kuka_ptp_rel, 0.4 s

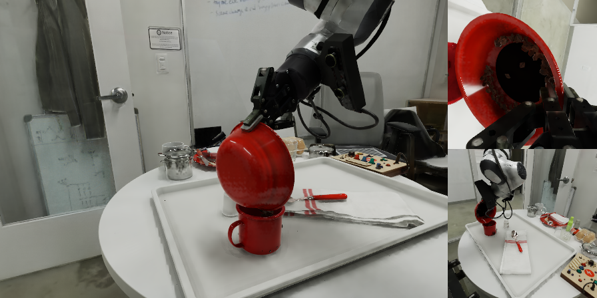R joints 15 10 -8 -132 68 115 -48, 466 250 238, -12 82 -56, -11 56 82, 7. Camera 129 483 311, 85 -46 -26, -48 -88 -3

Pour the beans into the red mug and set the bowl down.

PTP_REL {A1 -2.42, A2 2.45, A3 -0.66, A4 1.21, A5 1.42, A6 -5.10, A7 -2.94}
GRIP(0.1)
